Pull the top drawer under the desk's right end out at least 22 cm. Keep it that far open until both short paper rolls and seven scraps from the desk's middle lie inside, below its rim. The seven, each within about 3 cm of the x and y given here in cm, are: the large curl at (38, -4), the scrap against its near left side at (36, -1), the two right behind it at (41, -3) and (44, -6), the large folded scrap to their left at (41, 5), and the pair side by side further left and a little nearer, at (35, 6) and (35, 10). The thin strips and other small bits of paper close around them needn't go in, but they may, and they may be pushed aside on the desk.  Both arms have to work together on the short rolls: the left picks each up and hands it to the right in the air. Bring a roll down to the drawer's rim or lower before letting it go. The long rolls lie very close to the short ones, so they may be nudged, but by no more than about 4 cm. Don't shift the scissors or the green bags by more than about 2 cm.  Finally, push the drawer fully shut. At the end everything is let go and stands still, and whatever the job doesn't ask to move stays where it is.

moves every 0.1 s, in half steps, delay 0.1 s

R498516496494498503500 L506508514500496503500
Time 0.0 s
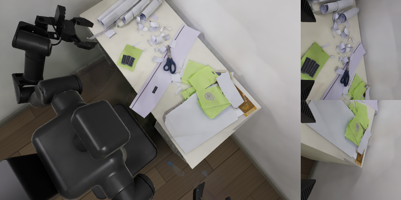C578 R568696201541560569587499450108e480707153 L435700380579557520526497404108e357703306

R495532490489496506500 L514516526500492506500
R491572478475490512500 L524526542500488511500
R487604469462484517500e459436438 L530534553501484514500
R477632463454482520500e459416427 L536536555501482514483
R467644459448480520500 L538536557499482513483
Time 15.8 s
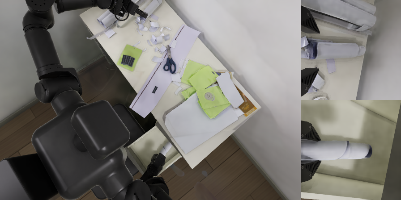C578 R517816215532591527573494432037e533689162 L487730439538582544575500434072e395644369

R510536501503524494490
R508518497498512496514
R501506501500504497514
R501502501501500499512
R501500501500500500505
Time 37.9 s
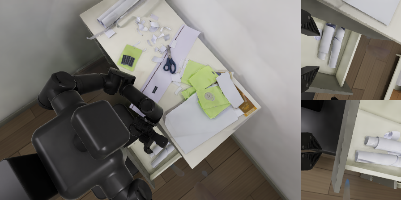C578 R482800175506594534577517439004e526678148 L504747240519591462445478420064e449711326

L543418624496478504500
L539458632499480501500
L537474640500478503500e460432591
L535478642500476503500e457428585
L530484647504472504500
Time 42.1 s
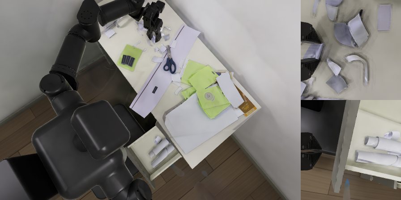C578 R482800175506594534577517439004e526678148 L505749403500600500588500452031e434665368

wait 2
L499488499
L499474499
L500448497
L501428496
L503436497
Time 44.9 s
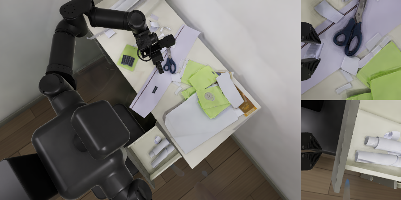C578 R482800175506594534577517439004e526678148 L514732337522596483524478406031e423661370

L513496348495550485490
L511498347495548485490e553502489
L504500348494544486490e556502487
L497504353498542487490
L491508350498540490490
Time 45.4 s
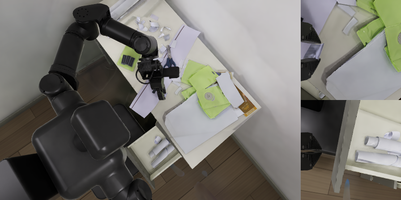C578 R482800175506594534577517439004e526678148 L517732299526592471482475405031e436664367

L483510348497536492490
L476514352497530494490
L467518353500526497490
L462524356500524497490e576516448
L456528356500522497490e575518439
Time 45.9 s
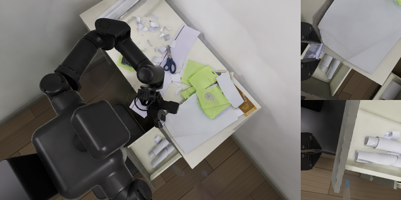C578 R482800175506594534577517439004e526678148 L512735261522590463456475413031e454671356

L453556374506522497490
L450578383507522495490
L450610416508520497490
L454628441510518495490
L455642464513514495490
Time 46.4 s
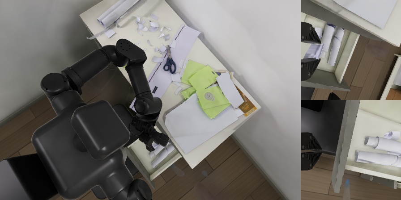C578 R482800175506594534577517439004e526678148 L503756236523591466440485421031e466682340

L451644468513512495490
L454646473511512497490
L454644473511512497490
L461632480511510500490e468576446
L462620482507508504490e463574449
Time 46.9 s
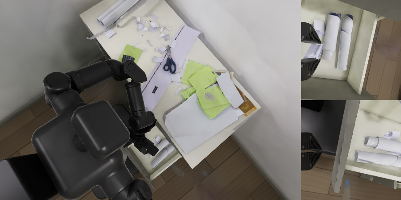C578 R482800175506594534577517439004e526678148 L494792230525593474431498428031e464699326

L474610481503502506490
L477608484503502506490
L478608488504504504490
L478606488504504504490e427572438
L477578487502500507490
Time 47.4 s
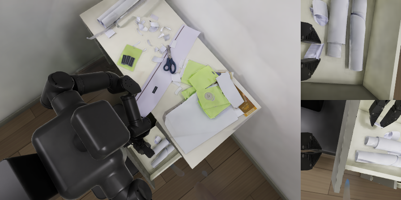C578 R482800175506594534577517439004e526678148 L491819227523594476427500431031e455712314

L480552487500496508490
L494524495500498503517
L491504492497498503517
L497500497499500501514
L500500497500500500506
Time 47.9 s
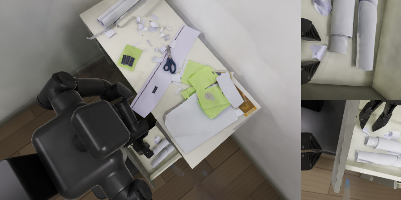C578 R482800175506594534577517439004e526678148 L488826226520595476428497430046e447720308

hold
hold
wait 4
L501484501
L503470503499498499500
L513432507
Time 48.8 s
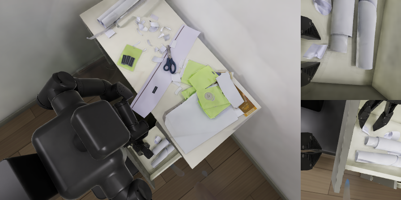C578 R482800175506594534577517439004e526678148 L488823225520595476429497430047e446719310

L516404515496498496500
L529374513493496493500e483496547
L525364515494494495500e480498536
L527354509490492499500
L532356513489492500500
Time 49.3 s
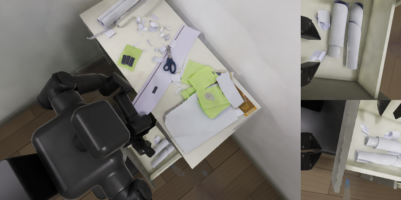C578 R482800175506594534577517439004e526678148 L491793229522594474432495427047e445717319

L540360521487488502500
L542362522487486505500
L542364525486486506500e553446549
L545364525487488505500e569422570
L548378558494486503500
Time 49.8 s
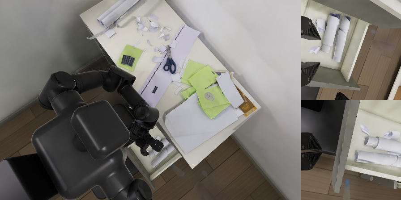C578 R482800175506594534577517439004e526678148 L500757234519592465441482421047e450710327

L544384565493484505500
L550408596494482503500e509416590
L550428614497480500500e490416597
L546454636500480500500
L538470633499482501500
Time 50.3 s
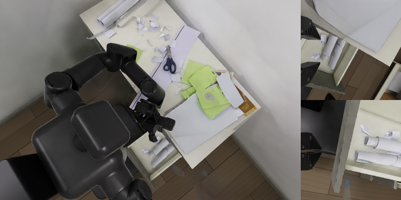C578 R482800175506594534577517439004e526678148 L509736258521590463454475415047e452692347

L537480640501478501500
L535480639501478501500e451446561
L531484638503478503500e454440556
L528488643506478503500
L521494636504478504500
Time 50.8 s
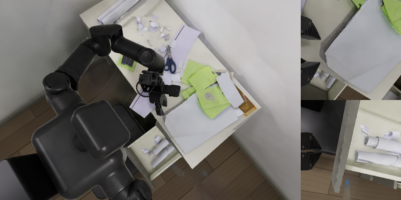C578 R482800175506594534577517439004e526678148 L517733293524592468472475407047e441680361

L522494635506476503500
L519496632507476504500e469450528
L516498632507476504500e473444527
L514500638510474504500
L509504634509474505500
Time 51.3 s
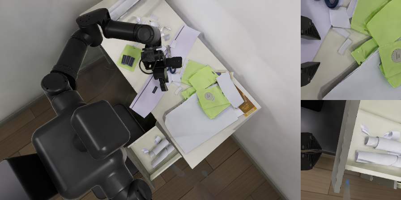C578 R482800175506594534577517439004e526678148 L521733327527594480493481402047e434670367

L508504633507476507500
L511502633507474507500e499456510
L514498633509474505500e503450508
L508502638512474505500
L507502634509474505500
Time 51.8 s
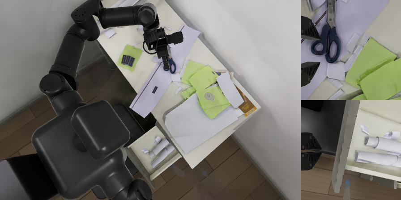C578 R482800175506594534577517439004e526678148 L523735362524597493516489402047e434662368

L508502630509476505500
L511500630509476505500e541456489
L509500628509474505500e552452482
L505500630510476507500
L504500616507478504500
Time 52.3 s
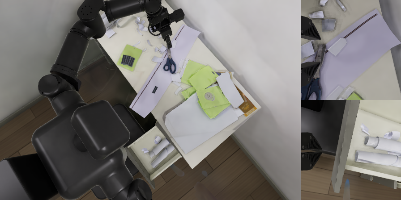C578 R482800175506594534577517439004e526678148 L526736394519598504536497407047e444655365

L505498580506482503500
L501498555506488503500
L501498525
L499496510
L500496503
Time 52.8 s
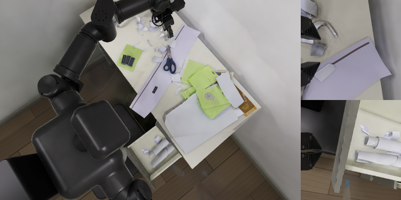C578 R482800175506594534577517439004e526678148 L526737406517598509544501410047e454653359

L500496503
L500496503
hold
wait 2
L503510500
L504520501
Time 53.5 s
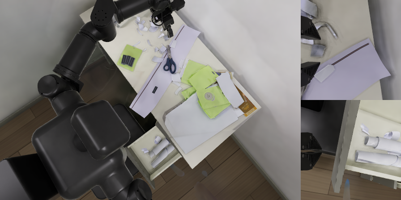C578 R482800175506594534577517439004e526678148 L527736407518598510545501410047e455653359

L504540501
L506552503
L503550503
L500540503
L499530501
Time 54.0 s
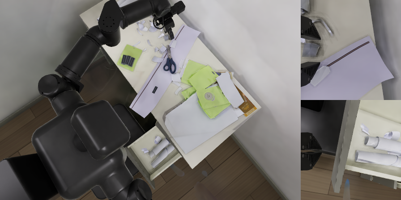C578 R482800175506594534577517439004e526678148 L529746408518598510544501410047e460657355

L500528500
L499516499499500501479e519510482
L496504499499500501479e510502493
L496498502501500501470
L500498503500500500480
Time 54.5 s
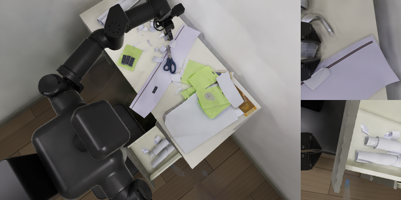C578 R482800175506594534577517439004e526678148 L528748408517598510545501410029e462659353

L501500499499500499484e505502494
L500502500500500500484
L497500500500500500484
hold
Le505500494
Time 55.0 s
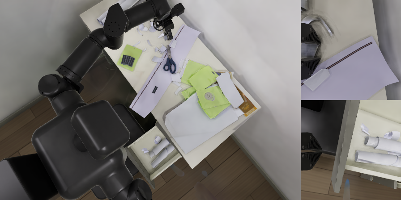C578 R482800175506594534577517439004e526678148 L528749408517598509545500410029e461658354

L501486499e501494499
L499474501e497486503
L501448496
L498430493
L503438494
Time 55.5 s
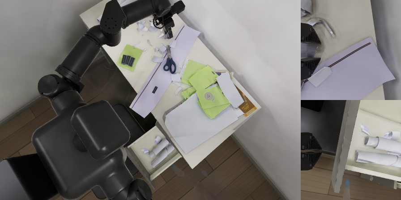C578 R482800175506594534577517439004e526678148 L527740407517598509545501411029e459655355

L504456493
L500480494
L501492499
hold
hold
